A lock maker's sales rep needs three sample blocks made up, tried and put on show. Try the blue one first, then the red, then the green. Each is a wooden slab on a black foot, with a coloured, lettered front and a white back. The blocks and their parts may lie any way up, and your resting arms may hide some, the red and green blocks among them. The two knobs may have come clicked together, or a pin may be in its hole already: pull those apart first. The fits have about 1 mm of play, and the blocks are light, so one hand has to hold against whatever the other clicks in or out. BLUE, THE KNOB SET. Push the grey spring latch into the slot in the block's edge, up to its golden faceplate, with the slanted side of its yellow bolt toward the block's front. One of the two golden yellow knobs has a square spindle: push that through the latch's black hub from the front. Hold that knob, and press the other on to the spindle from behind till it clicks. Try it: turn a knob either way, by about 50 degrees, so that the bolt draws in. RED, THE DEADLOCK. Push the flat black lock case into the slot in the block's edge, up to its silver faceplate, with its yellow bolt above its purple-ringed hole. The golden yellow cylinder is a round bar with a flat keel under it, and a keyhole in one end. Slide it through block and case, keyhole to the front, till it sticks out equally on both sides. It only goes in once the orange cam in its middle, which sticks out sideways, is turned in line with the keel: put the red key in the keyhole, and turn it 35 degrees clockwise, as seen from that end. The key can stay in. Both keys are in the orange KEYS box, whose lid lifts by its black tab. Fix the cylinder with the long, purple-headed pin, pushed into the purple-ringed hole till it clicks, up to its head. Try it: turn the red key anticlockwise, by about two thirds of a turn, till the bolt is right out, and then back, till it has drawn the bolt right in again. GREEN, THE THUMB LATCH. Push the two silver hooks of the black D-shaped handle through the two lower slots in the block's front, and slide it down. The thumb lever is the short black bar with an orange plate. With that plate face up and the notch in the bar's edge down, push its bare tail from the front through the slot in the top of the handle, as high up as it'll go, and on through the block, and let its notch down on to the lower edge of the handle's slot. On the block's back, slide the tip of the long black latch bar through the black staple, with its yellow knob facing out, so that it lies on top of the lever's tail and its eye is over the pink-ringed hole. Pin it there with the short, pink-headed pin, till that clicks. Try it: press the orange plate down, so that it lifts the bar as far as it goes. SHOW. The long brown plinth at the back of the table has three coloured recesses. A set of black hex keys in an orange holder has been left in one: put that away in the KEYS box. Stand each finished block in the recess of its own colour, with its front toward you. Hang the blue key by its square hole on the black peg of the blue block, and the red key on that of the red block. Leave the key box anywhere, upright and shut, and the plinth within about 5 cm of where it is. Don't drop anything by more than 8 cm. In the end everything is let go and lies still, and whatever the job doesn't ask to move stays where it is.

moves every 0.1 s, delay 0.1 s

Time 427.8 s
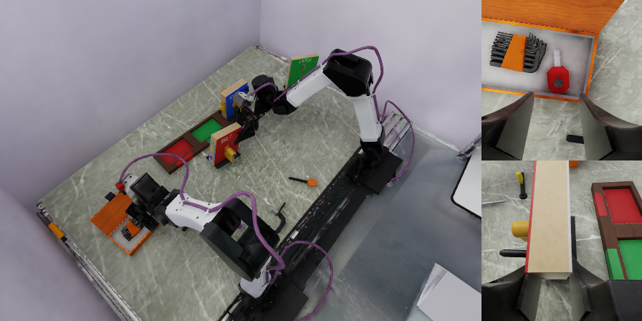C557 R493712406428515432432502573030 L432721341444577529547501588054

L496515505500497501500
L494514505500496501500
L494512505501496502500
L495510505501495502500
L495508505501495503500
